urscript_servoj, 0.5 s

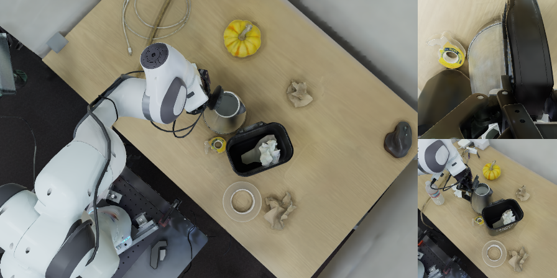R joints -9 -5 16 -136 -27 135 90, 514 5 164, 14 -32 -94, 91 42 0, 30. Camera 333 -157 1354, 8 7 -99, 65 -76 0
servoj([-0.1596, -0.0814, 0.2827, -2.3747, -0.4653, 2.3642, 1.5679])
rq_move(169)

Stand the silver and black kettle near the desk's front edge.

servoj([-0.1120, -0.2560, 0.2511, -2.3877, -0.3367, 2.3000, 1.2580])
rq_move(255)
